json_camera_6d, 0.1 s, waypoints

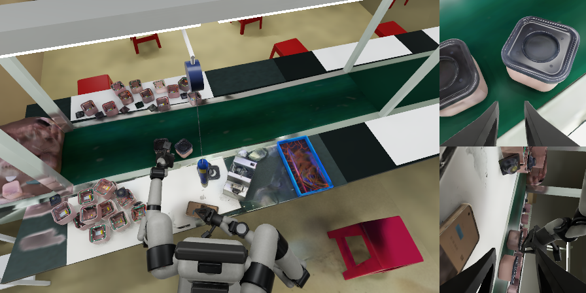R -108 328 1215, -90 -26 36, -18 -52 -83, 39. L -280 48 1395, 20 -30 93, 95 30 -10, 24. Camera 1304, 2 -51 -86
{"right": {"position": [-0.108, 0.328, 1.215], "rotation": [-0.406, 0.810, -0.422, -0.178, -0.524, -0.833], "gripper": 0.039}, "left": {"position": [-0.280, 0.048, 1.395], "rotation": [0.252, -0.906, -0.339, 0.947, 0.303, -0.105], "gripper": 0.024}}

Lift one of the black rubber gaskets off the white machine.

{"right": {"position": [-0.108, 0.327, 1.216], "rotation": [-0.404, 0.805, -0.434, -0.177, -0.534, -0.827], "gripper": 0.040}, "left": {"position": [-0.263, 0.036, 1.385], "rotation": [0.316, -0.881, -0.351, 0.913, 0.384, -0.141], "gripper": 0.025}}
